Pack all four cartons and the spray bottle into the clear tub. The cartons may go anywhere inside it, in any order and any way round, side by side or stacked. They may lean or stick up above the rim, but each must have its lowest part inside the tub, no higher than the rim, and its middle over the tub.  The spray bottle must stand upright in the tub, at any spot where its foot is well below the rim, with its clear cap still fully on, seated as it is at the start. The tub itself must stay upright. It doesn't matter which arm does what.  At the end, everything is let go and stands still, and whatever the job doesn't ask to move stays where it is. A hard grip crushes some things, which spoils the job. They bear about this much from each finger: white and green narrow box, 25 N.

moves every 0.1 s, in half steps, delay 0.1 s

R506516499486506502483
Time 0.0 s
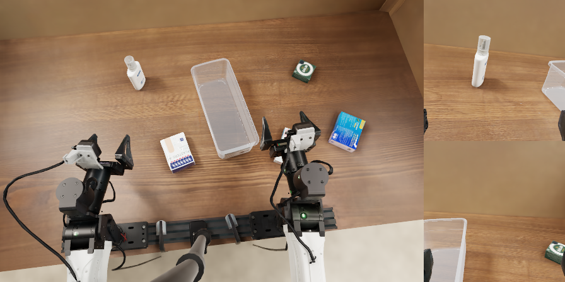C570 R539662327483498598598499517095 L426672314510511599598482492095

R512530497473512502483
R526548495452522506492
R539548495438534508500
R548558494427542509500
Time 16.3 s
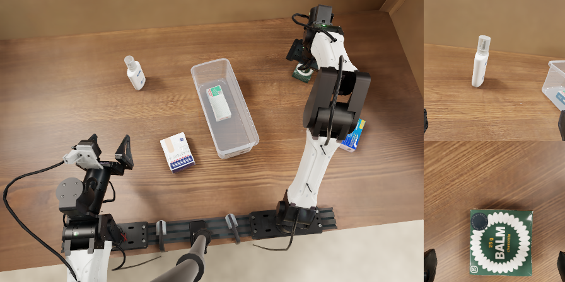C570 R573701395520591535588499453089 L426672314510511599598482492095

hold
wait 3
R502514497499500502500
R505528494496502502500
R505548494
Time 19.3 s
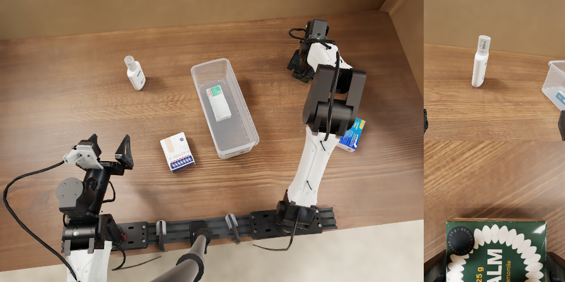C570 R575714396521591536587499451062 L426672314510511599598482492095

R498500499500500500495
R500500500500500500495
R498500499500500500495
R500472510506500499505
R502446520511500499500
R474406507511490499500
R447368497511482499500
R408352481512470497500
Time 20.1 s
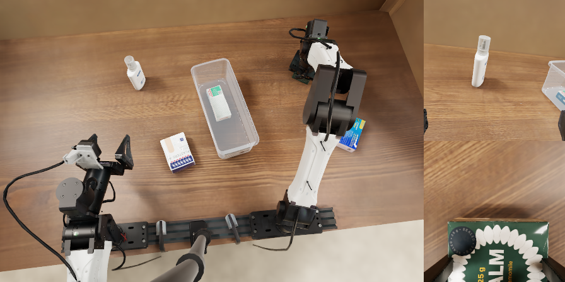C570 R574713393520592533588498452056 L426672314510511599598482492095

R370352475517458498500
R347374459513450500500
R346394451509450502500
R352406445507450501500
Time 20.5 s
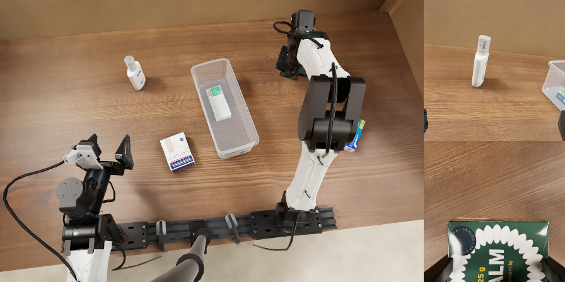C570 R555697386513592536595498470056 L426672314510511599598482492095

R353408444509450502500
R351414444512450501500
R348418447513450503500
R348434445510452503500
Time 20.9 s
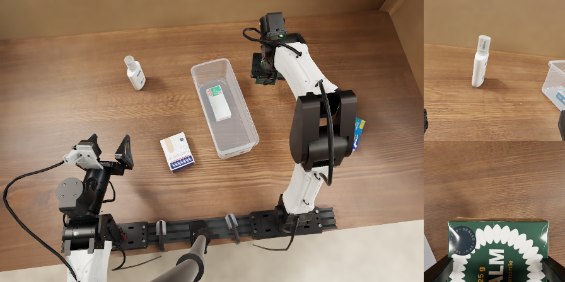C570 R532688375504593537600498496056 L426672314510511599598482492095

R349448443510452503500
R365462448509458505500
R383468454509462505500
R415468469511472506500
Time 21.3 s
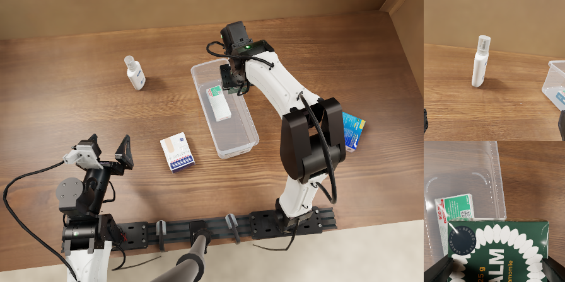C570 R508686365494593536598498520056 L426672314510511599598482492095

R438466479512480507500
R462462493512488507500
R474458500512492507500
R481456505512494507500
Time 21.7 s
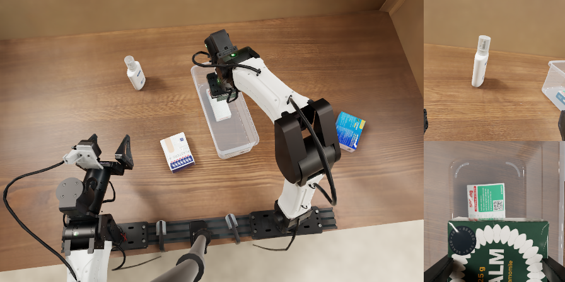C570 R501688361492594534596498529056 L426672314510511599598482492095

R482456504512494507500
R481454505514494508500
R481456505514494508500
R485460503511496506500
R490476500506496502500
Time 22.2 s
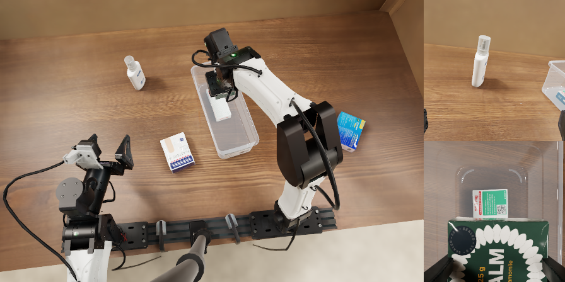C570 R499685362489592538595499530056 L426672314510511599598482492095

R495490503
R498494503
R498494503
R499494504
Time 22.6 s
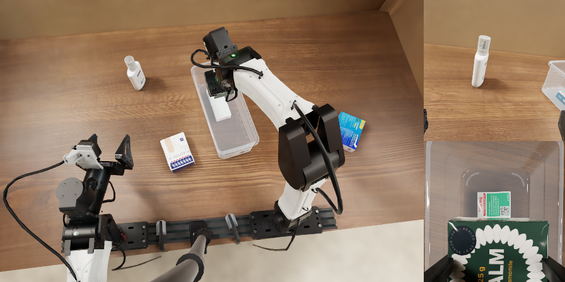C570 R499683361488591539595499531056 L426672314510511599598482492095

R499494504
R499494504
R499494504
R499496502
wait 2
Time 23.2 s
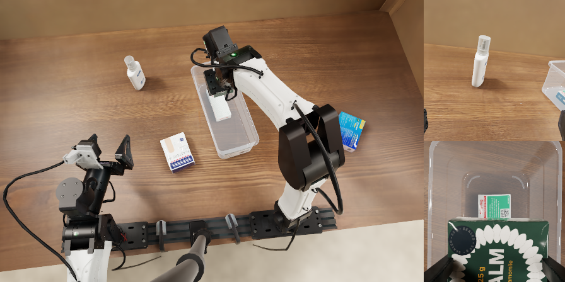C570 R498682362488591539595499531056 L426672314510511599598482492095

hold
R501518496
R502536494497500498500
R503570492
R507606485492500497500
R509624482491500495500
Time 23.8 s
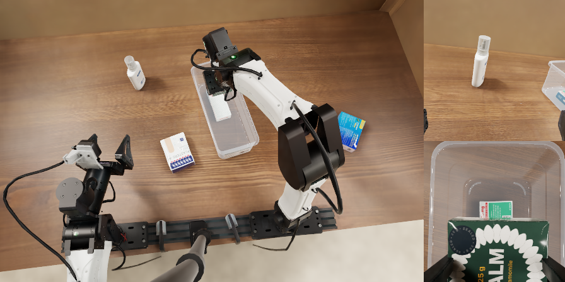C570 R497684363486589543595500532056 L426672314510511599598481492095

R512630479488500493500
R513620477485500493500
R513608474483500492500
R512586479488500493500
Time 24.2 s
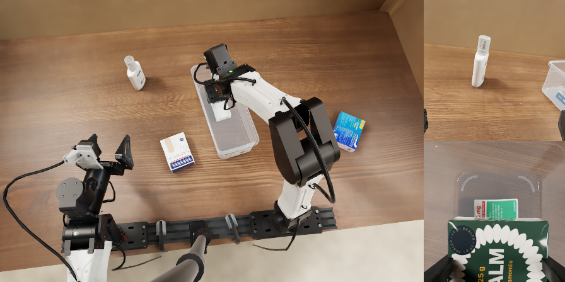C570 R497697364486589543595500532056 L426672314510511599598481492095

R512574479488500493500
R509560482489500494500
R507552485492500497500
R507548485492500497500
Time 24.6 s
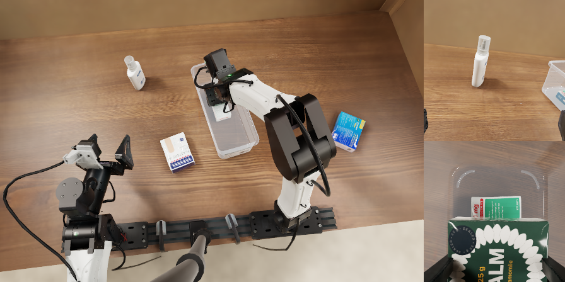C570 R497701364486589543595500532056 L426672314510511599598481492095

R510550480489500494500
R512550479488500493500
R512550479489500494500
R512550479489500494500
R512550479489500494500
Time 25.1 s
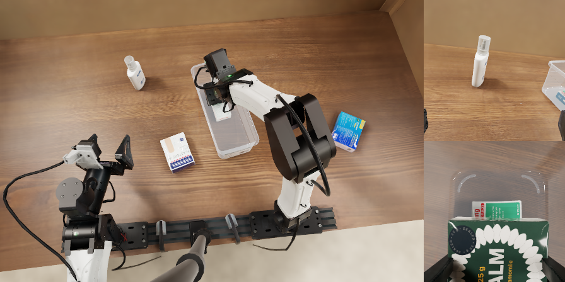C570 R497701364485589544595500532056 L426672314510511599598481492095

R509542482489500494500
R505524491494500498500
R502508497
hold
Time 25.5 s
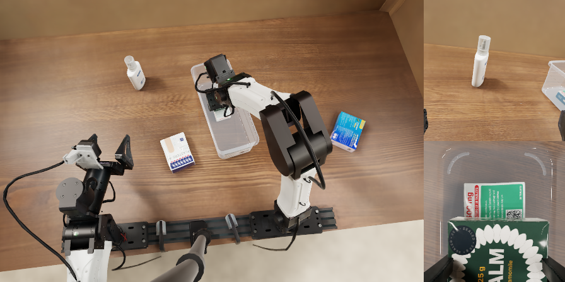C570 R498707362488591540595499532056 L426672314510511599598481492095

hold
hold
hold
R500500500500500500514
R500498500500502500511
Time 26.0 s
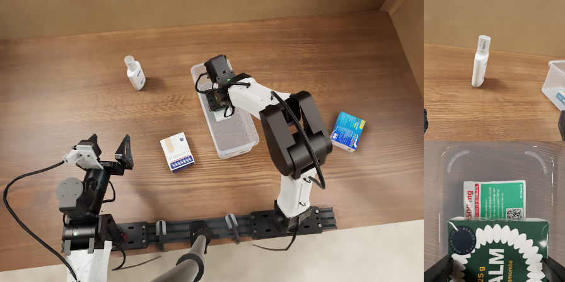C570 R498707362487591540595499532056 L426672314510511599598481492095

R494472511506502502505
R490446523511502506500
R490410523511502506500
R489372524511500506500
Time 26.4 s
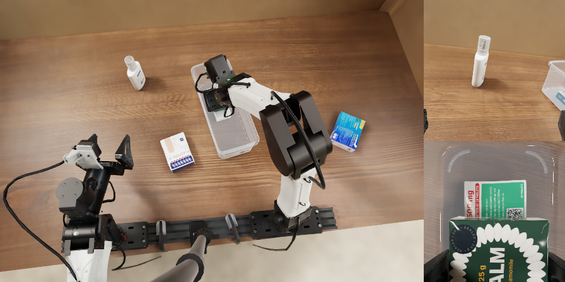C570 R498707362487591539595499532067 L426672314510511599598481492095

R499334524517504508500
R509314525518506509500
R563350504514516508500
R611396491511526506500
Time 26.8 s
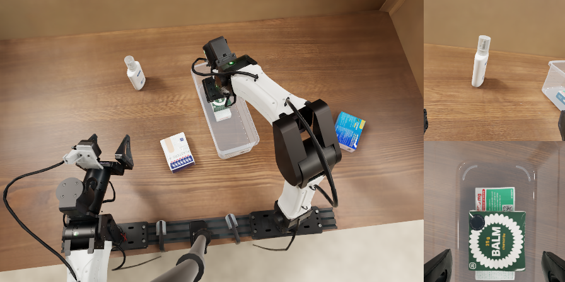C570 R499688361488592538595499531067 L426672314510511599598481492095

R655446474503534502528
R668482457496534499528
R665506448491532498513
R660512448493530499500
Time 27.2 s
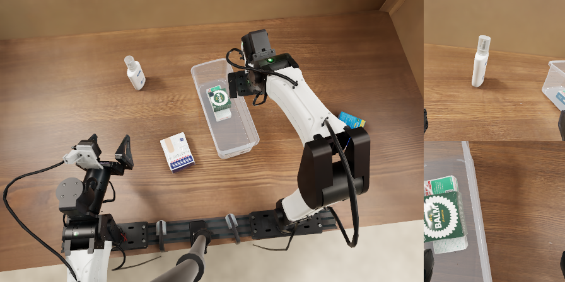C570 R524681357495591540599500513094 L426672314510511599598481492095

R655516451496528499500
R650518455498528499500
R648520461500526500500
R646522462502526501500
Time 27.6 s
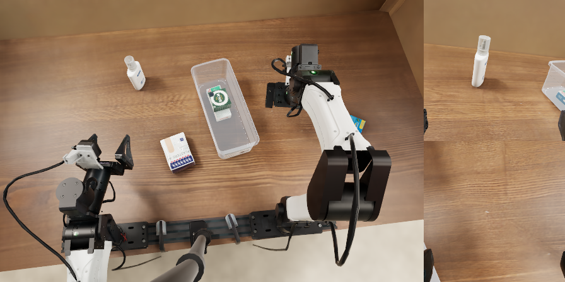C570 R551687349503594535600500492094 L426672314510511599598481492095

R645524464503526500500
R644526462501524498500
R641528463500524500500
R642538461496524502500
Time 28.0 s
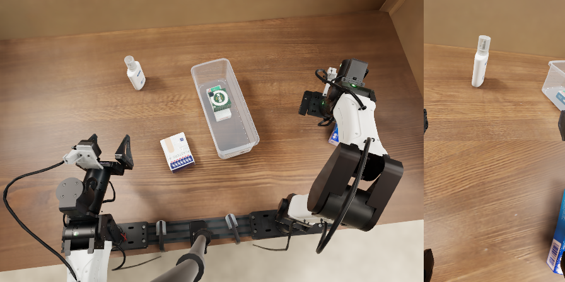C570 R577692344510593535596500473094 L426672314510511599598481492095

R624540465496520502500
R611530472497518500500
R581512487501512498500
R565498498502508497500
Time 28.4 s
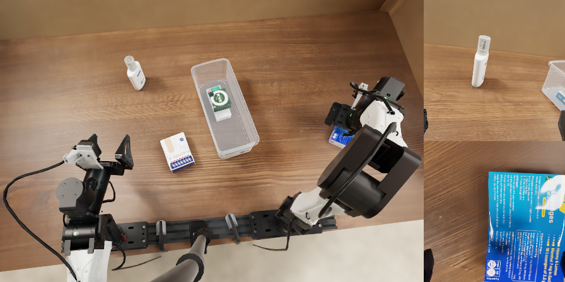C570 R597701336513595529591500459094 L426672314510511599598481492095

R542486508505504497500
R529482512505502497500
R520482513505500497500
R519482512505500497500
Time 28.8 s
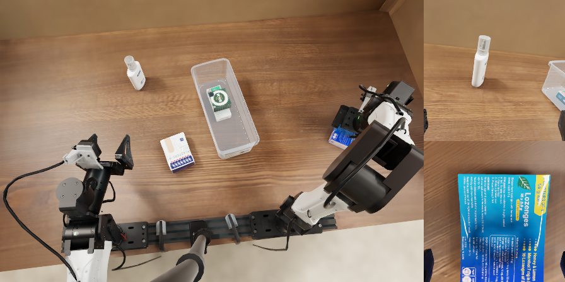C570 R601702335514595528590499457094 L426672314510511599598481492095

R519484512505500497500
R517484511505502497500
R514486508
R509492505
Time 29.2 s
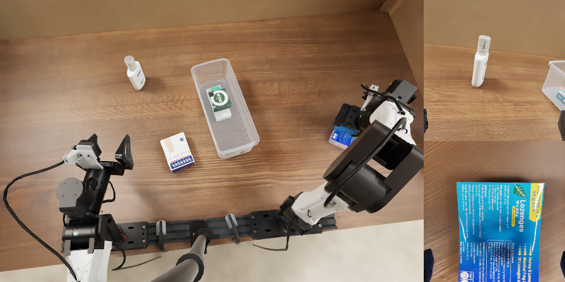C570 R603700336515595529590499457094 L426672314510511599598481492095

R506496502
hold
hold
hold
